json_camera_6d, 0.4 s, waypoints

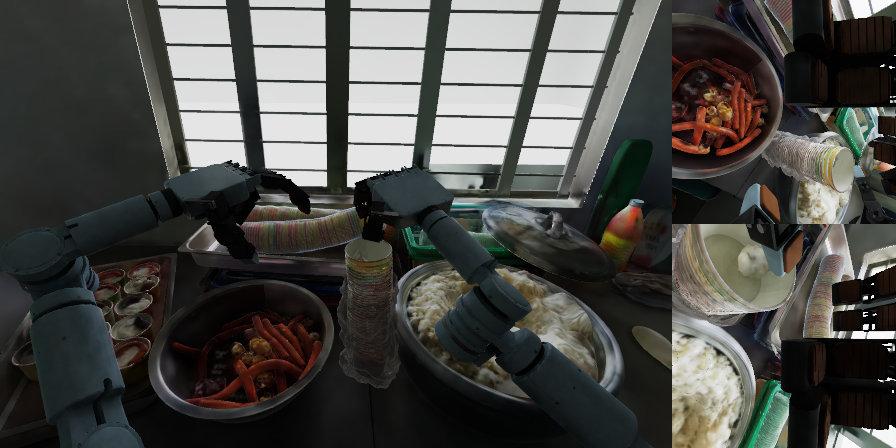R 67 1 618, -16 69 71, 0 71 -70, 47, tips -74 -71 110, -82 -128 117, -60 -141 115, -14 -81 62, 5 -92 53. L -117 18 527, 23 84 49, 46 -54 71, 115, tips -79 57 118, -103 184 107, -80 198 102, -12 82 61, 8 92 53. Base. Camera 617, 0 -90 -44
{"right": {"position": [0.067, 0.001, 0.618], "rotation": [0.987, 0.114, 0.112, -0.003, 0.715, -0.699], "gripper": 0.047, "thumb": [-0.074, -0.071, 0.110], "index": [-0.082, -0.128, 0.117], "middle": [-0.060, -0.141, 0.115], "ring": [-0.014, -0.081, 0.062], "little": [0.005, -0.092, 0.053]}, "left": {"position": [-0.117, 0.018, 0.527], "rotation": [-0.859, -0.067, 0.508, 0.460, -0.540, 0.705], "gripper": 0.115, "thumb": [-0.079, 0.057, 0.118], "index": [-0.103, 0.184, 0.107], "middle": [-0.080, 0.198, 0.102], "ring": [-0.012, 0.082, 0.061], "little": [0.008, 0.092, 0.053]}, "base": [0.000, 0.000, 0.000]}

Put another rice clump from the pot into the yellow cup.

{"right": {"position": [0.108, -0.002, 0.601], "rotation": [0.960, 0.242, -0.144, -0.267, 0.624, -0.734], "gripper": 0.050, "thumb": [-0.074, -0.072, 0.109], "index": [-0.081, -0.127, 0.117], "middle": [-0.060, -0.141, 0.115], "ring": [-0.014, -0.081, 0.062], "little": [0.005, -0.092, 0.053]}, "left": {"position": [-0.117, 0.018, 0.527], "rotation": [-0.859, -0.067, 0.508, 0.460, -0.540, 0.705], "gripper": 0.116, "thumb": [-0.078, 0.057, 0.118], "index": [-0.103, 0.183, 0.107], "middle": [-0.080, 0.197, 0.103], "ring": [-0.012, 0.082, 0.061], "little": [0.008, 0.092, 0.053]}, "base": [0.000, 0.000, 0.000]}
